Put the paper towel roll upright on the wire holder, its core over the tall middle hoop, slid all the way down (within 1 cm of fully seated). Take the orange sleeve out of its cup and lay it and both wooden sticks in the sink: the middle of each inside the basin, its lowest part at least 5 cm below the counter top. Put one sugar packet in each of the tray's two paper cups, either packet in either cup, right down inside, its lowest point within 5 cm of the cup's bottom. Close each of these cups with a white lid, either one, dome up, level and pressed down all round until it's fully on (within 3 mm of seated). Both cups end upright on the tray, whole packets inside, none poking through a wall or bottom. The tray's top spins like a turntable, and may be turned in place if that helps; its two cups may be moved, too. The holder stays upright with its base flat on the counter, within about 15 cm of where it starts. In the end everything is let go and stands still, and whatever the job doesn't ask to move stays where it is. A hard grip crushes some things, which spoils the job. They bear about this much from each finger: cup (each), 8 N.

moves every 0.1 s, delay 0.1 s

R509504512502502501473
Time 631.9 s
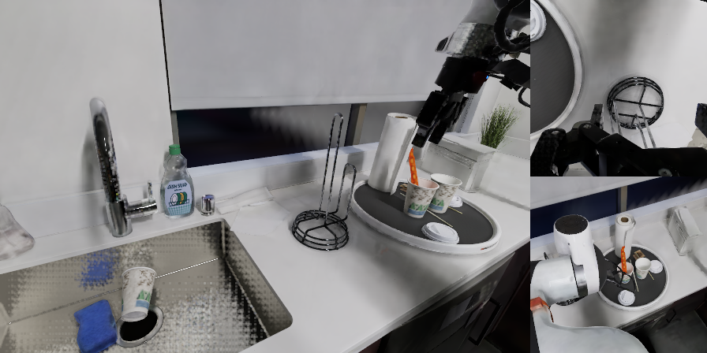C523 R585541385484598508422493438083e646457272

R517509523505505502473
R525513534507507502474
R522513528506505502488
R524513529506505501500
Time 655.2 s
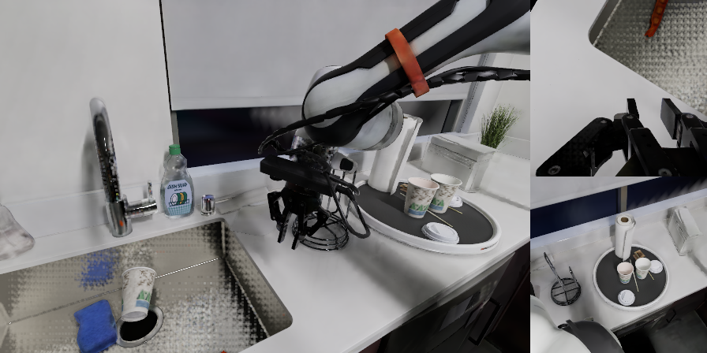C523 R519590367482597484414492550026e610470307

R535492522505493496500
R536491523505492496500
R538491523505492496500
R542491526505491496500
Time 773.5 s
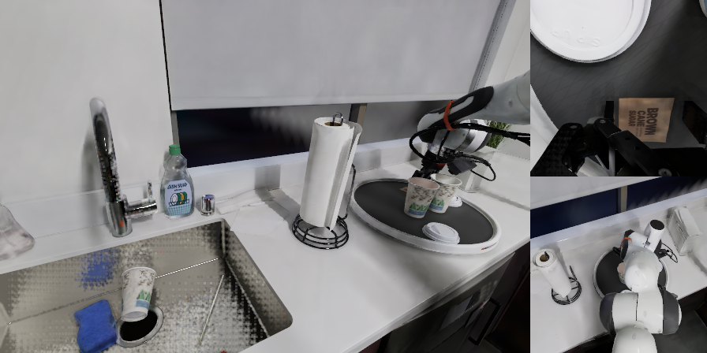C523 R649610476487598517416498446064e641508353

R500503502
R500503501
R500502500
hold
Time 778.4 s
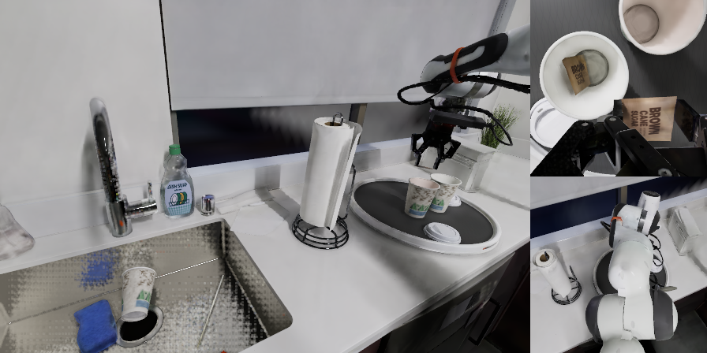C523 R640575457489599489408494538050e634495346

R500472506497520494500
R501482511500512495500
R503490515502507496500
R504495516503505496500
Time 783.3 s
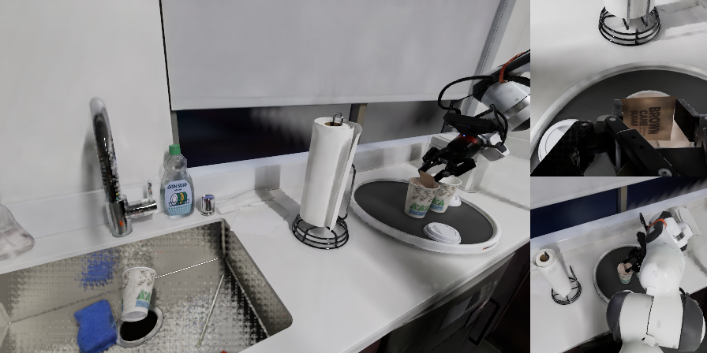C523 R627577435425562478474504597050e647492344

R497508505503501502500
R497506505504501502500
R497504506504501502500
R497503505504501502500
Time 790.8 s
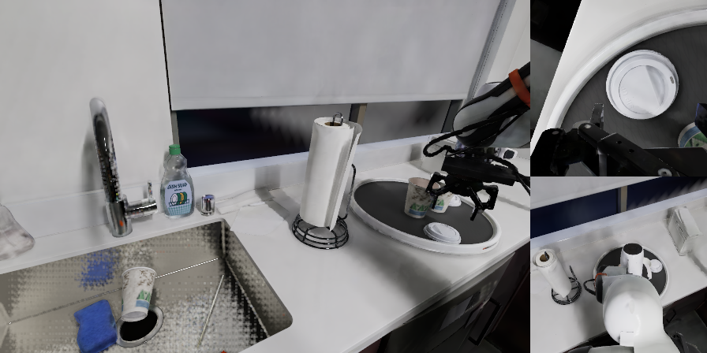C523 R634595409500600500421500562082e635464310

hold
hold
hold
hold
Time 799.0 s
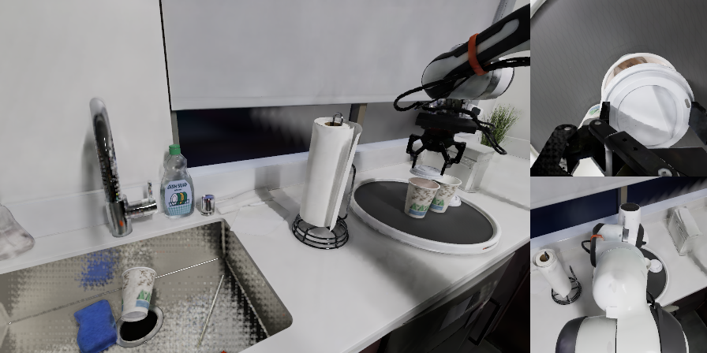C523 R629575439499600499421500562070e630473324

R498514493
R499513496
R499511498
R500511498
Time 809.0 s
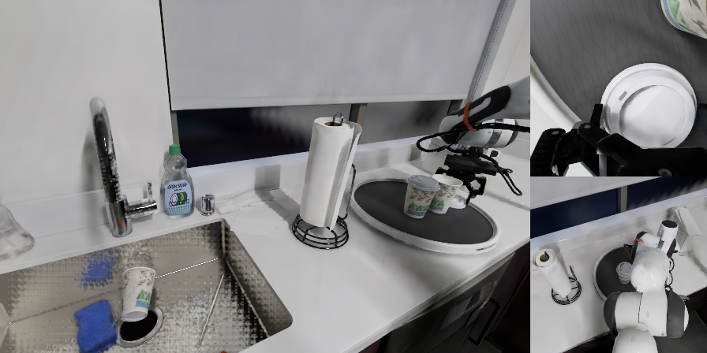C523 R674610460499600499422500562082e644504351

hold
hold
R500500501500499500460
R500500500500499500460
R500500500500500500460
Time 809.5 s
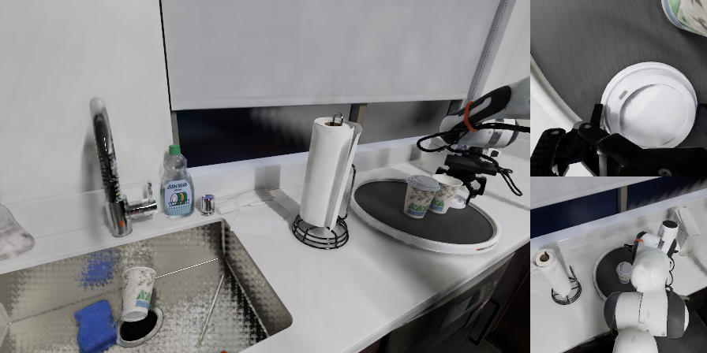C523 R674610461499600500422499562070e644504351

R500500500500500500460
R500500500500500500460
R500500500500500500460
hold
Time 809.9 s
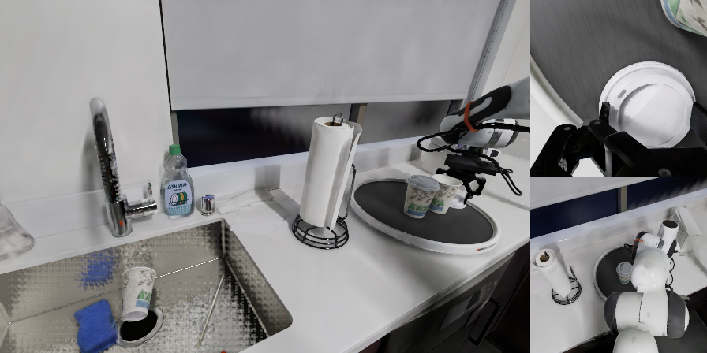C523 R674610461499600500422499562070e644504351

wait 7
R501478500
R502455501
R504434500
R505420496
R500416489
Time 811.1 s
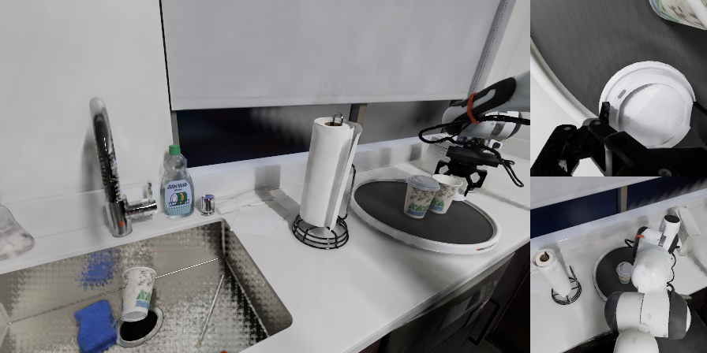C523 R674597464498600502421497562070e645501349

R493419483497500499490
R480443474497501498490
R470465468497501497490
R465484463496502497490
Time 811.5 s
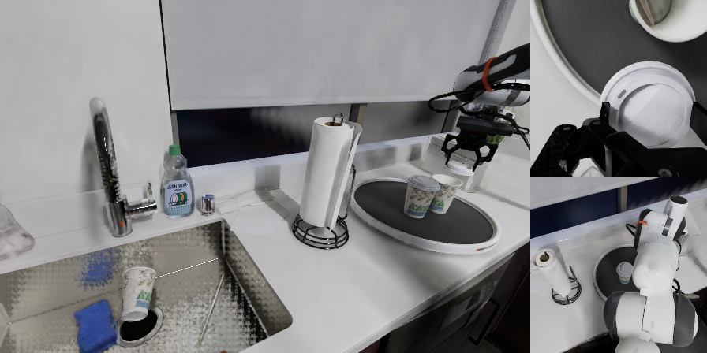C523 R670576463496600504420495560070e644493345

R472495464496502497490
R478498467497503497490
R484498469498503497490
R487496471498504497490
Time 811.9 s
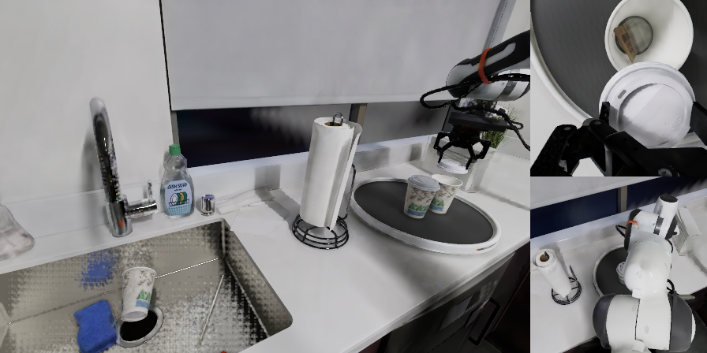C523 R660576457496600501420497560070e640487340

R488495473499503497490
R490494475499503497490
R492495477499503497490
R494495478499503497490
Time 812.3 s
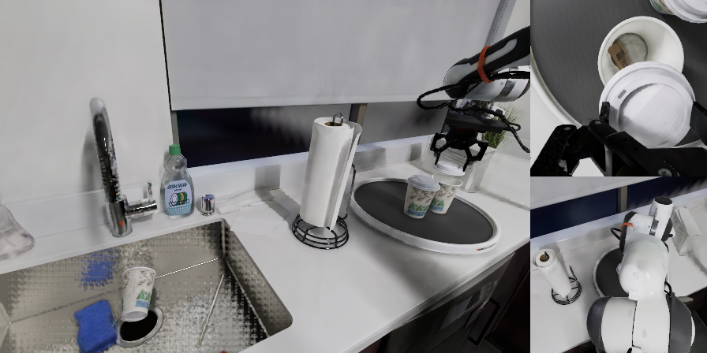C523 R656576454496600501420497560070e638484338

R496495480499503497490
R496495480499503497490
R496495481499503497490
R498495482499503497490
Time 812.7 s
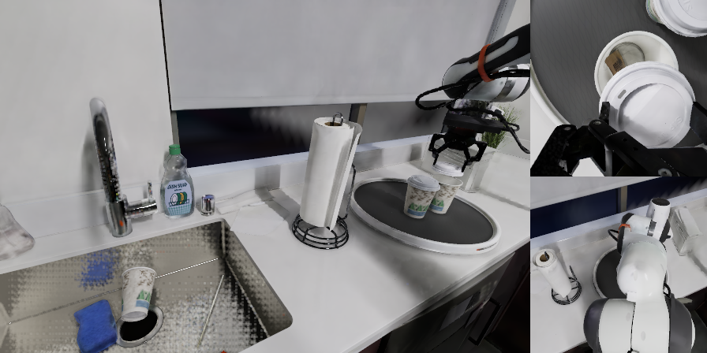C523 R654576452496600501420497560070e637482336

R500495484499503497490
R502495485499503497490
R503495486499503497490
R503495486499503496490
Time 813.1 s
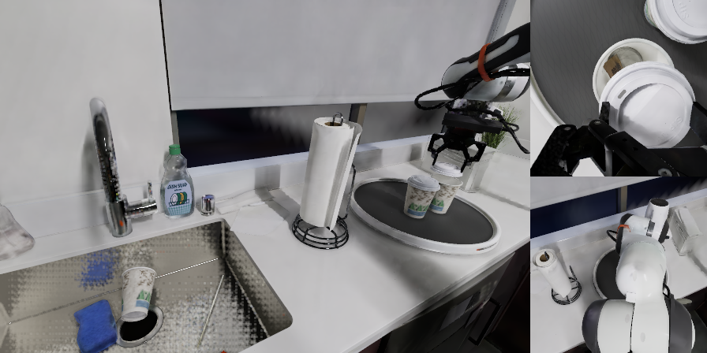C523 R653576451496600500420497560070e637481335

R503495487499503496490
R502496488499503498490
R500498490
R501500494
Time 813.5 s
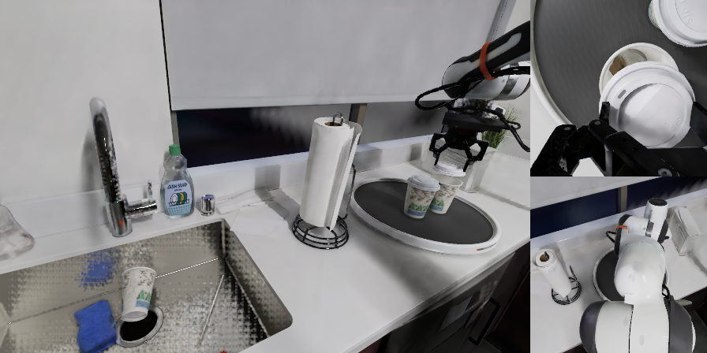C523 R653575449499600500421499561070e636480333

R502501498
R501502501
R501502502
R500501503
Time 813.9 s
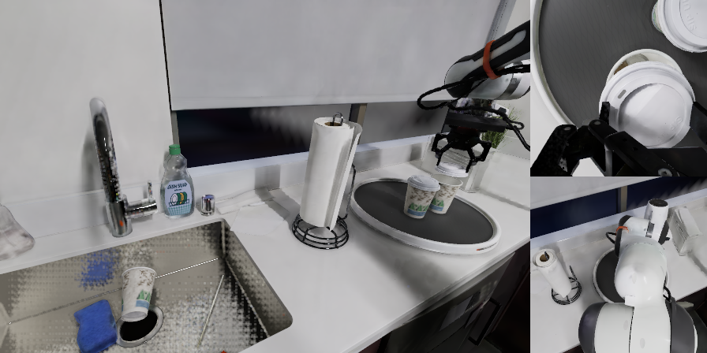C523 R654575447499600500422499562070e636478332

R500501503
R500501503
R500501503
R500501503
R500501503
R500501503
R497507499
R495513497
R493516495
R494516494
R496514494
R498512496
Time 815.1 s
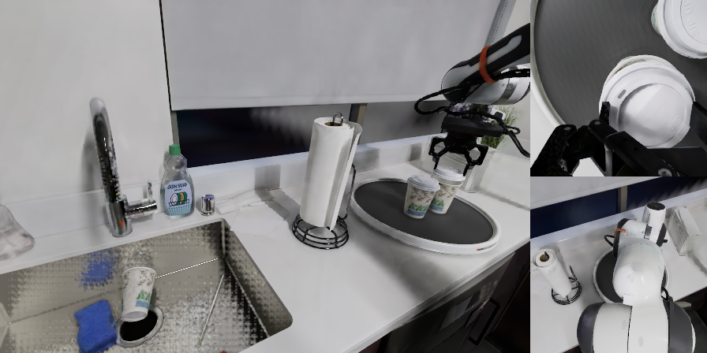C523 R652579446499600500421500562070e635479332

R499509497
R499509497
R499510498
R499509498
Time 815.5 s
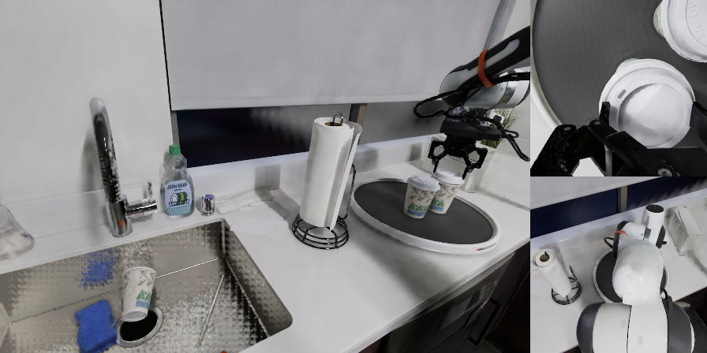C523 R652580446500600500422500562070e635479332

R498510497
R498511497
R498509497
R498508496
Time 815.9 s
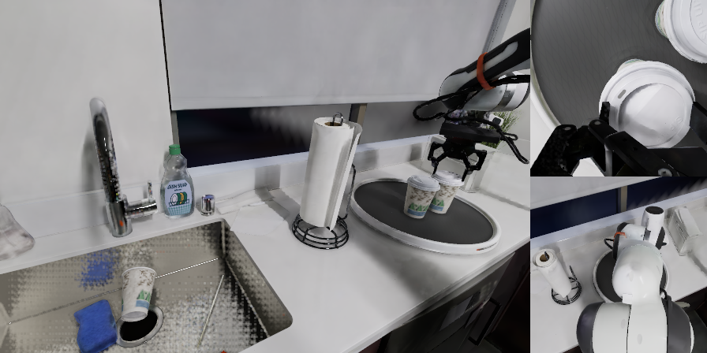C523 R652582446500600500421500562070e635479333

R498507497
R498507497
R498505498
R498504498
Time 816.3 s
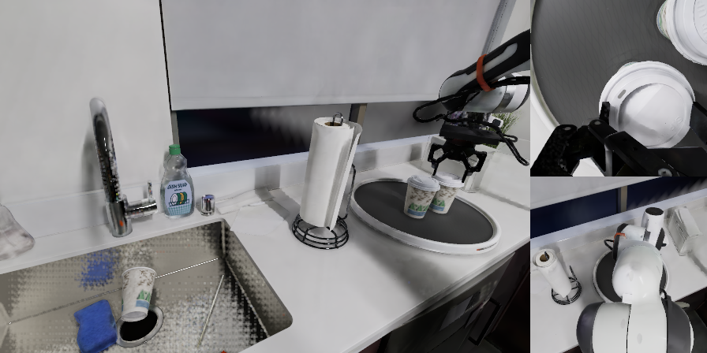C523 R652583446500600500422500562070e635479333

R497504498
R497504498
R497504497
R497504497
R497504497
R497503497
R497503497
R497503497
R498502498500500501514
R498501498500500501513
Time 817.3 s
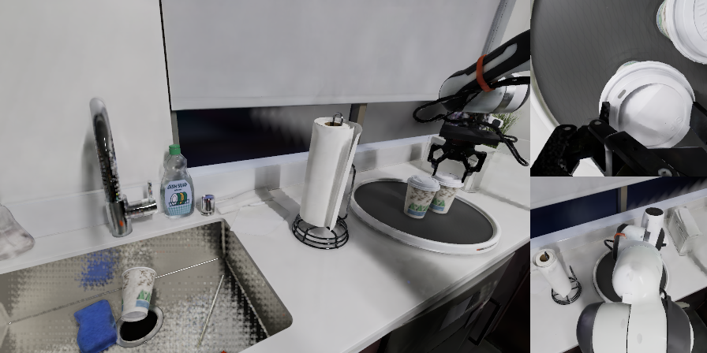C523 R652583446500600500422500562070e635479333

R499499499500500501513
R500498499500500501509
R502481502
R503466504
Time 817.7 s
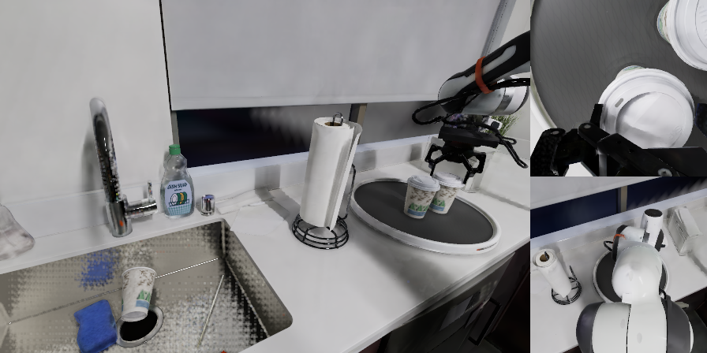C523 R652584445500600499421500562083e635479332

R503445503
R503427501
R504437498
R506455497
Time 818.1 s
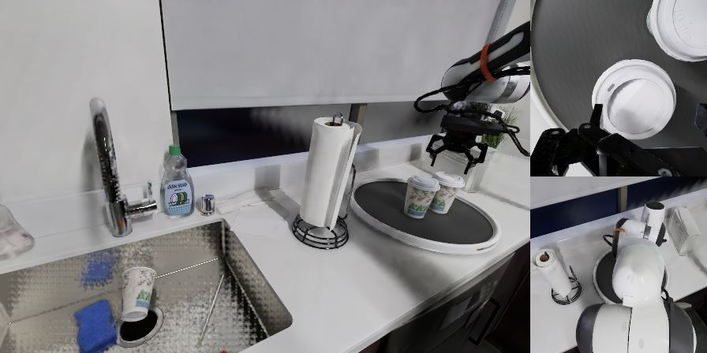C523 R650571447498600501421497562083e636477331

R508475496
R509488496498500498500
R509492497498500497500
R508492497498500497500
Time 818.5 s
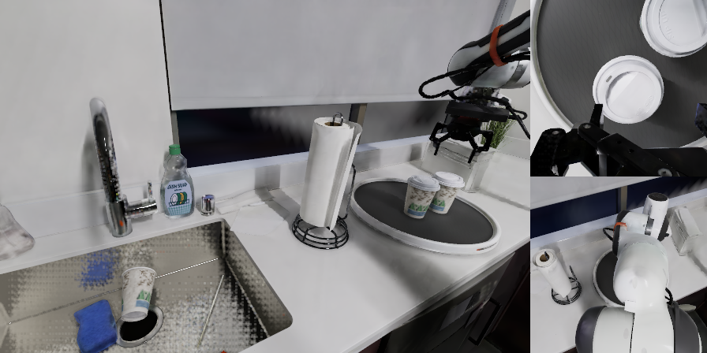C523 R650567447497600502421497562083e636476329

R507491498
R504492500
R502494501
R500497501
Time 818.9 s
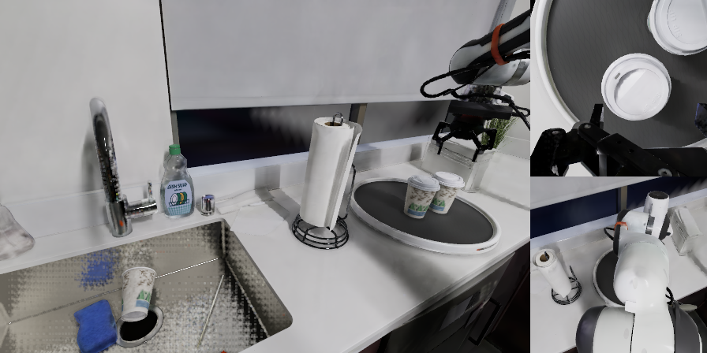C523 R653565446499600500421499562083e636475329

hold
hold
hold
hold
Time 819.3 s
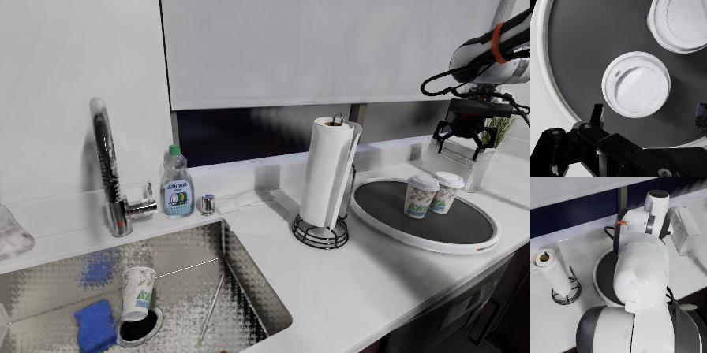C523 R653565446499600500421500562083e636475329

hold
hold
hold
hold
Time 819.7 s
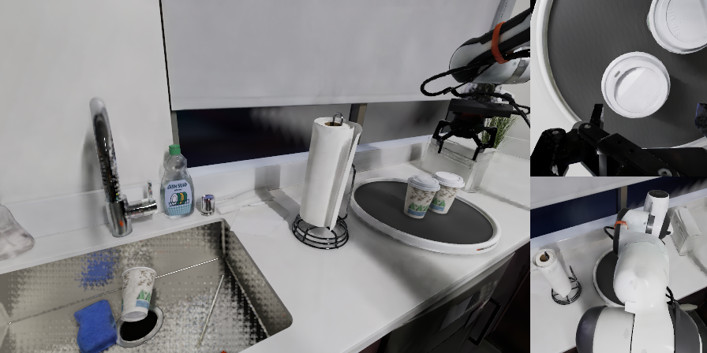C523 R652565446499600500421500562083e636475329

hold
hold
hold
hold
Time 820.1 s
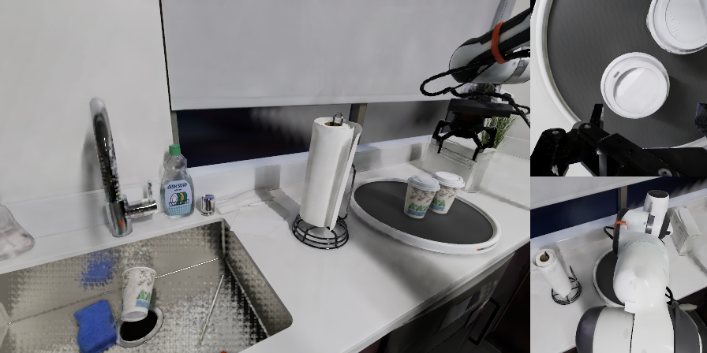C523 R652565446499600500421500562083e636476329

hold
hold
hold
hold
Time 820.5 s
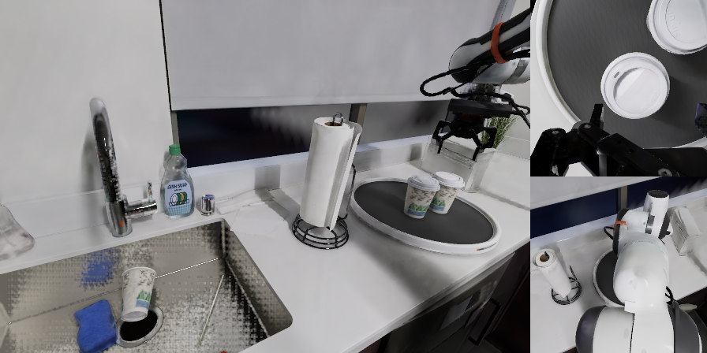C523 R652565446500600500421500562083e636476329

done
